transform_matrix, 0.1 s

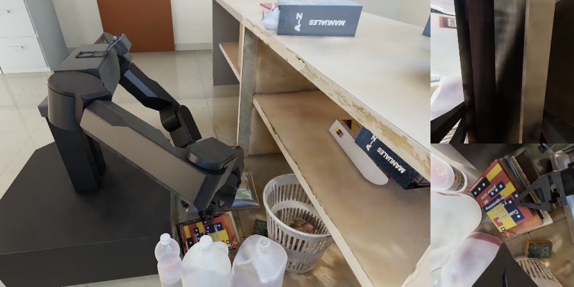R 360 -221 -128, -23 6 -97, 42 91 -4, 0. L 326 -154 -292, -5 -90 -43, -7 43 -90, 63. Camera 252 -850 573, 12 82 -56, 99 -14 0
right matrix: -0.881 0.415 -0.227 0.360 0.413 0.909 0.059 -0.221 0.231 -0.042 -0.972 -0.128; gripper: 0.000
left matrix: -0.996 -0.072 -0.054 0.326 0.017 0.433 -0.901 -0.154 0.089 -0.898 -0.430 -0.292; gripper: 0.063

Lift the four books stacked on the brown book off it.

left matrix: -0.996 -0.067 -0.058 0.330 0.025 0.412 -0.911 -0.142 0.085 -0.909 -0.409 -0.254; gripper: 0.034
